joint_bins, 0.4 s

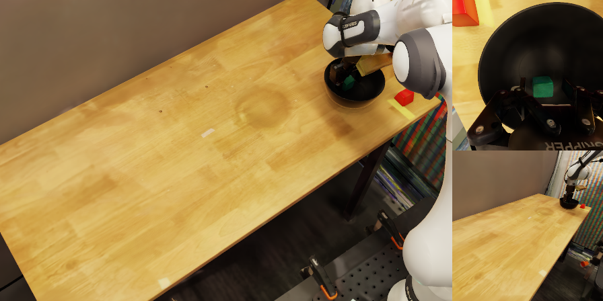R joints -23 40 -3 -100 2 139 -23, 597 -277 30, -3 0 -100, 5 100 0, 61. Camera -84 556 1181, 48 -29 -83, -52 -86 0

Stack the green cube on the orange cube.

128 128 128 128 128 128 128 64
